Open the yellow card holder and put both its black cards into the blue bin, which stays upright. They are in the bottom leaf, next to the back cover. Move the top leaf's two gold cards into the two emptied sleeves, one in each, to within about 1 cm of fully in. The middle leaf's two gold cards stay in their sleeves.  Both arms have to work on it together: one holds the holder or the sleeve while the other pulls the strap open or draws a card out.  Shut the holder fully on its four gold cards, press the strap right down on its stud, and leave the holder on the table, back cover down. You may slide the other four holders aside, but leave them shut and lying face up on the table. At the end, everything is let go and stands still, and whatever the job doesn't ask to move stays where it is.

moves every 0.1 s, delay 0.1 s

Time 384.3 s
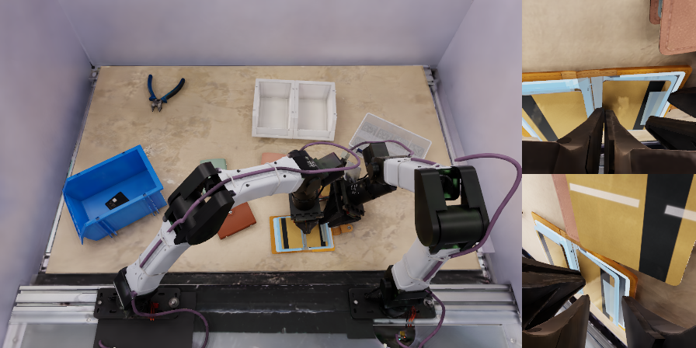C561 R542738343430571494572570502030 L531740338511599498599489504000

L478505497497500509500
L481505499498500508500
L486502500498500506500
L486502500498500506500
L487501500499500506500
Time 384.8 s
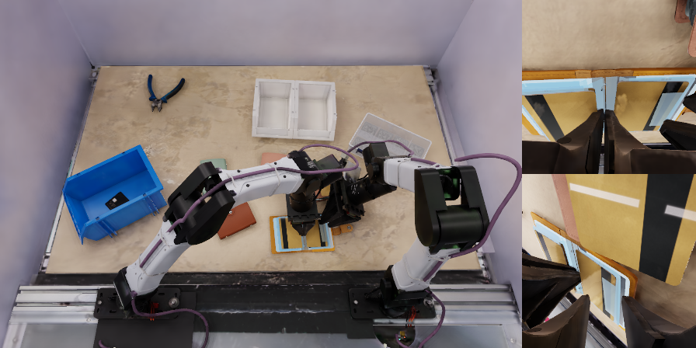C561 R542738343430571494571570502030 L528740337508600497600493505000

L487501500499500505500
L488502500499500505500
L488502500499500505500
L492500501500500501500
L496499501502501497500
L500498501503501493500
L504497502505501489500
L506493502505501487500
L507489503504501486500
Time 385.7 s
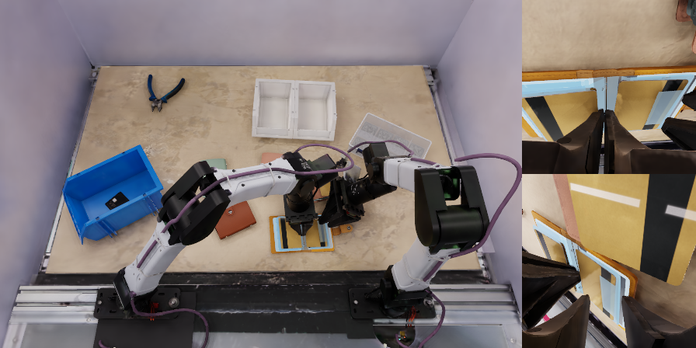C561 R541738343430571494571570502030 L528740337514599498599486505000

L507486503503502485500
L508483504503502483500
L508485504503502482500
L508487504503502480500
L508490504504502480500
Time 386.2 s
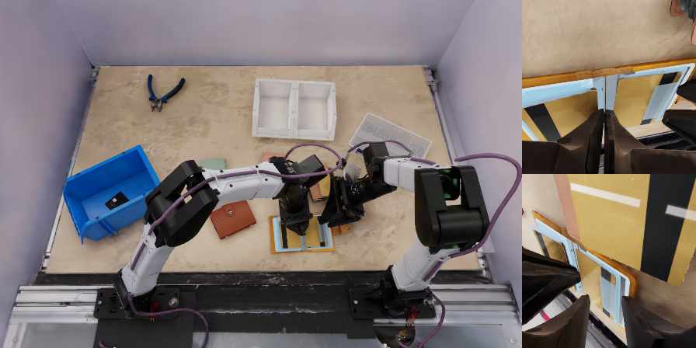C561 R541738342430571494571570502030 L528740337527596499596473506000

L508492504504502479500
L508492504504502484500
L507492504503502489500
L507492503503502493500
L507492504504502494500
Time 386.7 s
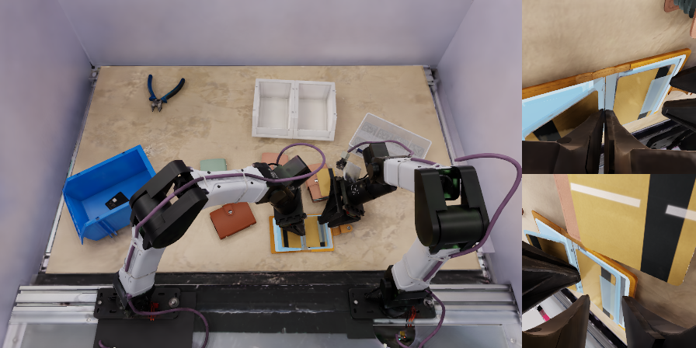C561 R541738342430571494571570502030 L528740337541591500591459506000

L507492504504502495500
L507492504504502495500
L507492504504502495500
L507492503504502495500
L507485504504502497500
L507479504504502499500
L507472504504502501500
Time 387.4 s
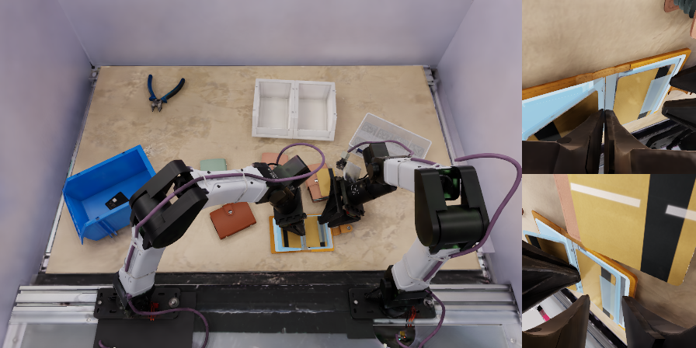C561 R541738342430571494571570502030 L528740337541591499591459506000

L508466504504502502500
L511469503504502500500
L515474503504502496500
L519478503504502493500
L524477505505502489500
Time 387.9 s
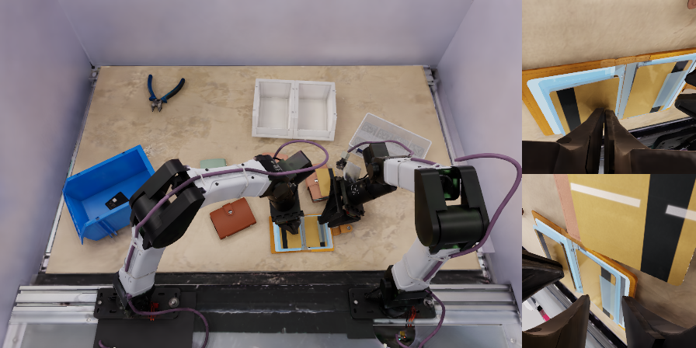C561 R541738342430571494571570502030 L523737337529596498595471507000

L526481506505502487500
L527485507505502485500
L526485507506502485500
L524489506505502485500
L521492503504502486500
